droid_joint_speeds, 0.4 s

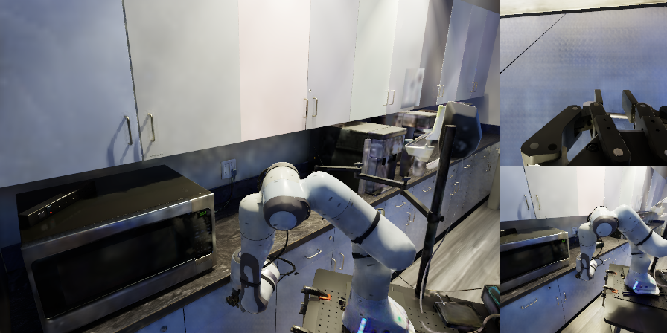R joints 29 51 -23 -137 21 190 29, 474 -81 54, 16 -32 -93, 61 78 -16, 30. Camera 111 872 999, 30 -90 -32, -95 -32 0

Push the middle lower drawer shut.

[0.02, -0.13, 0.00, -0.13, -0.01, 0.01, -0.05, 0.65]
